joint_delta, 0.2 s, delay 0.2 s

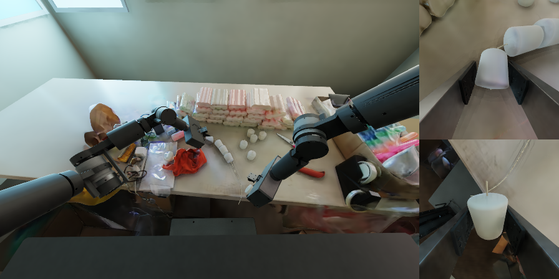R joints 22 84 121 105 -62 22 18, 306 -157 70, -3 19 -98, 76 -63 -15, 36. L joints -137 -98 145 -52 -57 56 38, 605 15 21, 14 -63 -77, -97 -23 1, 39. Torso joints 496. Base. Head 0 52. Camera 150 1 613, 61 1 -79, -1 -100 -2

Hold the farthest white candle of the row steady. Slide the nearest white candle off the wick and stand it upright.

R484443505500434477410496 L499503499500500501498496 B500500500
